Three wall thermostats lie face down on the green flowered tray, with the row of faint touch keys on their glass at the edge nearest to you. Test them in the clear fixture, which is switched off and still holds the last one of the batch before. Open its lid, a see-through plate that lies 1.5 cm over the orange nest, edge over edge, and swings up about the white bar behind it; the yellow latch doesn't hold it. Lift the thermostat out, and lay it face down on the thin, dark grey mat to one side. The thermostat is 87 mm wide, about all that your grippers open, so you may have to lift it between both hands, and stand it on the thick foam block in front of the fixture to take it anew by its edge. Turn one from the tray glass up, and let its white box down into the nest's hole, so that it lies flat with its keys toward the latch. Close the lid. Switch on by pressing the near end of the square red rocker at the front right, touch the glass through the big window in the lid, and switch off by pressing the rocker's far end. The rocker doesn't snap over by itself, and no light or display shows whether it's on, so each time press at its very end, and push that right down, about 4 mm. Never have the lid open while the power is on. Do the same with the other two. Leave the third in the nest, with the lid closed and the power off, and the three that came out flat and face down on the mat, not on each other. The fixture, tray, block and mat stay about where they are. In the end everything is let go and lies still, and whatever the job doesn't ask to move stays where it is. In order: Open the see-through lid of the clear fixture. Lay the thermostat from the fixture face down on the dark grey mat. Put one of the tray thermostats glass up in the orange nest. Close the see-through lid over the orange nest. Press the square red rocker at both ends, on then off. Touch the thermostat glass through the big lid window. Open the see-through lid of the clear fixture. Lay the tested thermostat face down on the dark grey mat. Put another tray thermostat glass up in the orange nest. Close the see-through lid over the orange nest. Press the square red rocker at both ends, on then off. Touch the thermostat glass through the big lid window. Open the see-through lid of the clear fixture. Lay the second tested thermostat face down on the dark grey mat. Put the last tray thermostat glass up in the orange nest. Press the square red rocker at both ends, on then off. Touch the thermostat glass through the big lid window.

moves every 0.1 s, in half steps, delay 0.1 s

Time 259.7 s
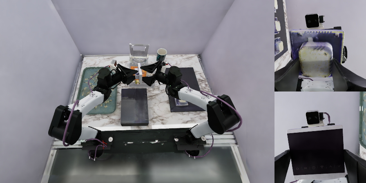C561 R503642367417501556498600495088 L496641366580502560504400499051

R495498488509494498490 L501500499493500495490
R495498488506494497490 L501500499492500494490
R495498491503494500490 L501500499492498494490
R495498491 L500498500492498494490
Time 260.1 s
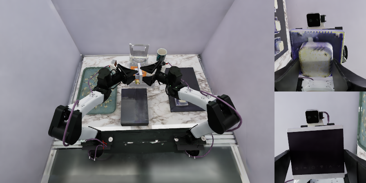C561 R503642367416501555499600498088 L496641365580502560504400499051

R496498493 L501498501492498494490
R496496493 L501496501493498495490
R496496493 L501496501493498495490
R497496494 L501496501493498495490
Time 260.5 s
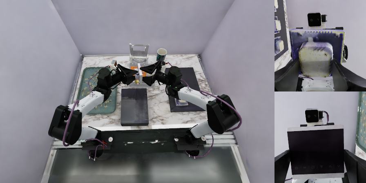C561 R503642367416501554500600500087 L496641365580502560504400499051

R497496494 L501496501493498495490
R497496494 L501496501495498494527
R497496494 L501496501495498494527
R497494497496498504490 L500494503496498496523
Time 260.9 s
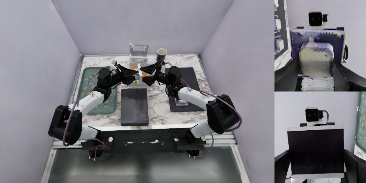C561 R502642366415499553501600504087 L497644364581506559504400505075

R499502499487500504490 L498478507506496495500
R499502499486500505490 L498474510509494495500
R499500499486500505490 L498474510510494496500
R499500499484500506490 L498474510510494496500
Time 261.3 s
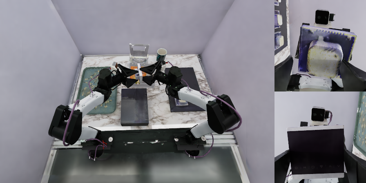C561 R502642366415499553502600505087 L497644364581507558503400507077

R507500499484500506490 L475474509513494496500
R518500500484500506490 L451474509513494496500
R525502501484502503490 L426472507513494496500
R535500509484506501490 L406468512516492497500
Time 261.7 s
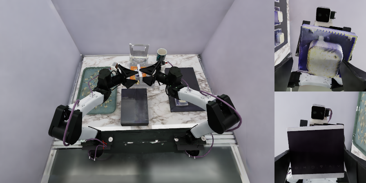C561 R502643364413500549503600506087 L495646362584508554503401510077

R533500527491522484490 L402456535534488502500
R530506545497536467490 L413446546551492508500
R526518562500548449490 L439430561576502515500
R522526572503556438490 L453418580595506522500
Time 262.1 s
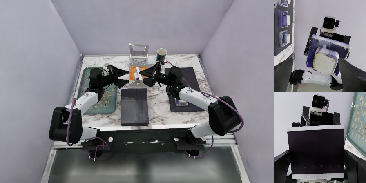C561 R502643364413505549514598515087 L482650367582511557506401510077

R520542573502560431490 L460400593612508526500
R529556571500564425490 L457392595622506528500
R537564574501568424490 L454390592626506529460
R543566577503572422490 L453394591627506531460
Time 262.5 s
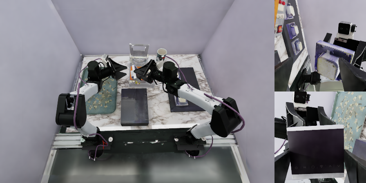C561 R498643368425519563543587525087 L478647381586502551515404477066

R546576577503572419490 L453400591626504532460
R550580576503574417490 L451404590626504532462
R556576574506574417490 L451406590623504532467
R564564571510574418490 L450408588623502532485
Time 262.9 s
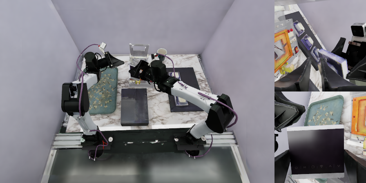C561 R493650375446533577573564524087 L474643395590494542523423440000

R567554569514574420490 L447412588620502532500
R573548566518574419490 L447414588619502530500
R573542563520574420490 L447416588619502530500
R576538558521574419490 L446418586616500530500
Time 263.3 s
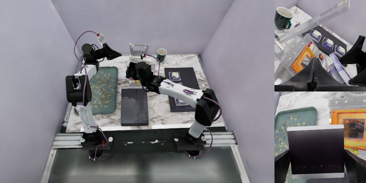C561 R491657381472536589593532516087 L469639409595490531524458413000

R579534555521570427490 L457428557592496522500
R582528550519566434490 L464434529567494512500
R585526547515556451490 L473438508549490504500
R581516548513550467490 L476436506541490501500
